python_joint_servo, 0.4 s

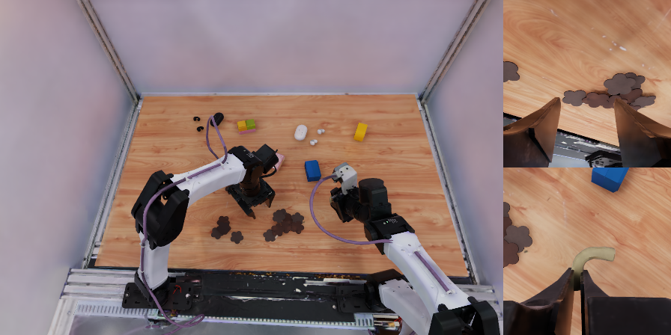R joints 14 53 25 -11 -15 -13, 254 -207 96, 66 43 -61, 55 -83 1, 9. L joints -44 114 87 -60 -2 -83, 251 17 63, 5 -1 -100, 62 -78 4, 53. Camera -144 -19 973, 51 6 -86, 2 -100 -5
right.servo_j([0.242, 0.926, 0.443, -0.201, -0.270, -0.223])
right.gripper.move(0.009)
left.servo_j([-0.774, 1.997, 1.522, -1.043, -0.033, -1.444])
left.gripper.move(0.053)

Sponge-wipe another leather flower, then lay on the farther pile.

right.gripper.move(0.000)
left.servo_j([-0.829, 2.123, 1.678, -1.083, -0.006, -1.623])
